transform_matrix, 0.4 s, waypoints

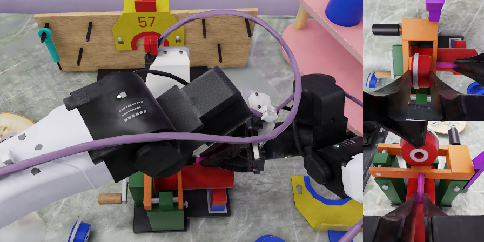R 253 -47 165, -6 99 -16, 100 6 3, 9. L 248 23 220, 62 5 -78, 4 -100 -3, 28. Camera 5 -10 706, 51 1 -86, 1 -100 -1
right matrix: -0.037 0.998 -0.056 0.253 0.158 0.062 0.986 -0.047 0.987 0.028 -0.160 0.165; gripper: 0.009
left matrix: 0.783 0.040 0.620 0.248 0.012 -0.999 0.050 0.023 0.622 -0.032 -0.783 0.220; gripper: 0.028

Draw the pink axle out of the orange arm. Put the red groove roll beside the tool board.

right matrix: -0.036 0.998 -0.057 0.253 0.158 0.062 0.985 -0.047 0.987 0.026 -0.160 0.165; gripper: 0.000
left matrix: 0.766 0.041 0.642 0.250 0.027 -0.999 0.032 0.024 0.643 -0.007 -0.766 0.233; gripper: 0.016
